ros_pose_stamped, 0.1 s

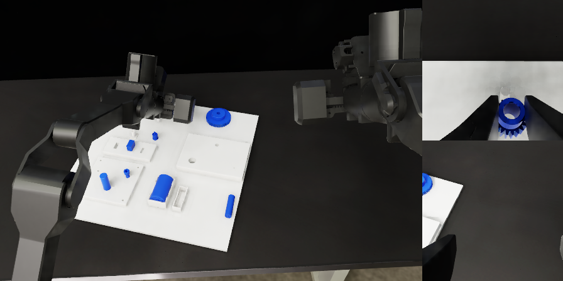R 356 -255 284, 77 -1 -64, 0 -100 2, 58. L 620 56 59, 73 -23 -64, -31 -95 -1, 13. Camera -120 -10 716, 68 -5 -73, -8 -100 -1
right_pose: {position: {x: 0.3559, y: -0.2547, z: 0.2835}, orientation: {x: 0.905, y: 0.006, z: 0.425, w: 0.010}}
right_gripper: {position: 0.0580}
left_pose: {position: {x: 0.6201, y: 0.0563, z: 0.0591}, orientation: {x: 0.895, y: -0.142, z: 0.419, w: 0.061}}
left_gripper: {position: 0.0128}

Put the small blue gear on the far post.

right_pose: {position: {x: 0.3559, y: -0.2547, z: 0.2836}, orientation: {x: 0.905, y: 0.007, z: 0.426, w: 0.011}}
right_gripper: {position: 0.0589}
left_pose: {position: {x: 0.6211, y: 0.0568, z: 0.0568}, orientation: {x: 0.895, y: -0.140, z: 0.420, w: 0.061}}
left_gripper: {position: 0.0089}
